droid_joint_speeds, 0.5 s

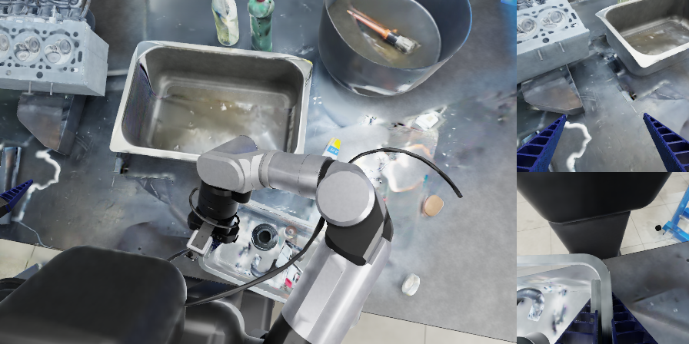R joints 75 -174 -80 -105 39 -68 -17, 153 -31 88, -69 14 -71, 21 98 -1, 15. L joints 65 51 69 -130 125 51 136, 251 420 217, 77 -30 -57, -37 -93 -2, 103. Camera 182 -169 874, 24 6 -97, 17 -98 -2

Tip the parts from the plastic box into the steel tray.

[0.00, -0.01, 0.00, 0.01, 0.00, -0.01, 0.00, 0.36, 0.00, 0.00, 0.00, 0.00, 0.00, 0.00, 0.00, 0.00]
